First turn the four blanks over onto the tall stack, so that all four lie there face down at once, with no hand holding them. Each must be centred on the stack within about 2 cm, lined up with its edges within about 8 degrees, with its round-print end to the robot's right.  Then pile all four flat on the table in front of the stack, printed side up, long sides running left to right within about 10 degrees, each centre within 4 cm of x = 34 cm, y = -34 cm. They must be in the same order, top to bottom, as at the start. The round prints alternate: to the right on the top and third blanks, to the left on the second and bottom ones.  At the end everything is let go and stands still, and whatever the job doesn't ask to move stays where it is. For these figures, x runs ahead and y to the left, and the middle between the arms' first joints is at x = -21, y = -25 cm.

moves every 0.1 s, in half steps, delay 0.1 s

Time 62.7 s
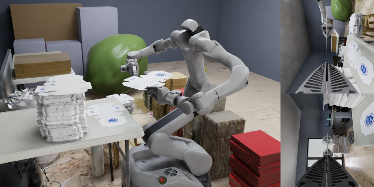C520 R492644725511500401500600500000e546628848 L509646663433497574499600503001e630604613

hold
hold
R500500500500500500524 L505500498
R500500500500500500524 L507502494
R501500522500504500518 L507502492
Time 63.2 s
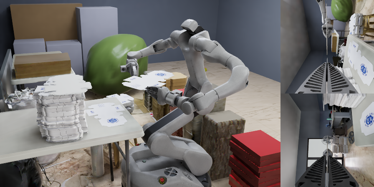C520 R492644725511500401500600500020e548629848 L509646663433497574499600504001e630605614

R499500542500510500500 L507500492
R499510551501522498500 L501520498498496499499
R497514548501530496500 L496542505496492499499
R465502513499542496500e613500511 L483598517491478495499
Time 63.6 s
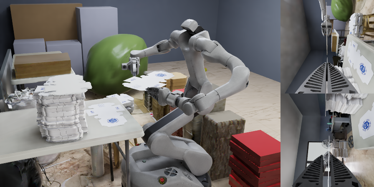C520 R490643733499501400498600501022e558630849 L510649662431497573499600503001e633608616

R435486479499550497500e603500504 L471638526491466490499
R397472456501558498500 L452622533495454492499
R370462448500562500500 L431580532495446496499
R367466445500560500500 L413554534496440499499
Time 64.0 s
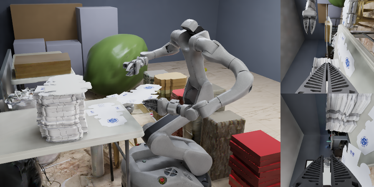C520 R471640725462502408500600502022e572634848 L500673669414506550506600498001e642622626

R368464447499556502500 L402542535498436499499
R382472431499550504500 L401528521499436502499
R423468448497532508500 L435500497501460504499
R427460448497530509500e447578419 L439502493501462504499
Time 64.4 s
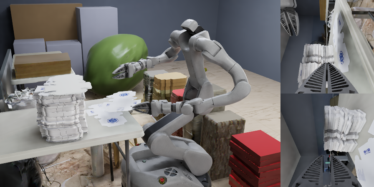C520 R452639712435503424501600502022e568646837 L485682676402508516508600500001e647642646

R446478455499526504500e463572416 L460512498497474501499
R435464440494532504500 L469520491502472501499
R452474440495528502500 L486518486500482500499
R437468422492534504500 L483532494502478501499
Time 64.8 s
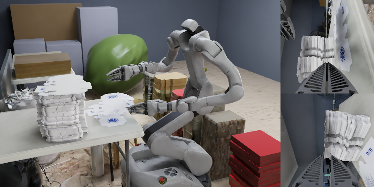C520 R444640699422503437502600503022e561659817 L480687678400508500508600501001e644652659

R452476438495528502500 L486522491497484501499
R447474417493532502500e487530314 L488532491500484500499
R436488396497540503500 L490544488499480502499
R434494401496534501500 L492546493500484500499
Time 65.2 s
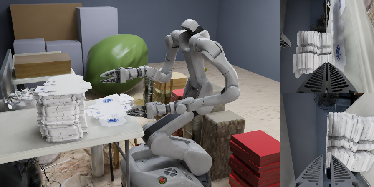C520 R432639680409501459500600503022e556666782 L478696677401508488508600501001e640657668

R434488435494524500500 L495536492500488500499
R440490465496518501500 L496514492499494502499
R448492474497514501500e485472424 L497502497
R461492490499510502500e489480454 L498494495
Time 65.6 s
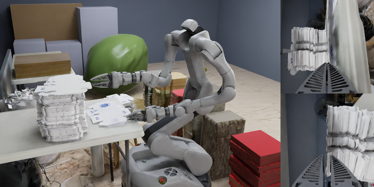C520 R422639672405500469500600501022e554662761 L477700677402508484508600502001e638659672

R476496496 L498496495
R486496503 L498496495
R493498506 L498496495
R495500507
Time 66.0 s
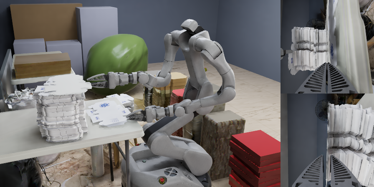C520 R420638670405500470500600501022e552660756 L477700676402508484508600502001e638659672

R495500507
R495500507
R497500508
R498500506
R499500504
hold
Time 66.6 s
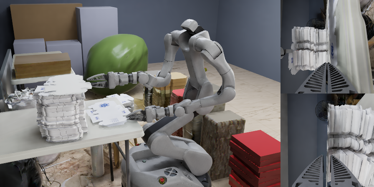C520 R419638671404500471500600501022e552660756 L477699676402508484508600501001e638659672

hold
hold
R500500500500500500477 L500500500502500482524
R500500500500500500477 L500500500505500463524
R506496502500500500494 L514494503506502460518
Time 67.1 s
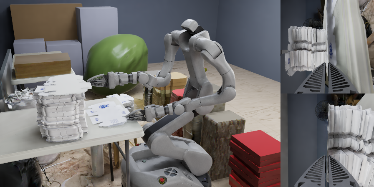C520 R419638671404500471500600501001e552660756 L477700676403521484520598503022e639658671

R511492504 L523494506507504462500
R525492507 L540494513505510474500
R538494507 L553492517501516485500
R526500505 L556478521501518498500
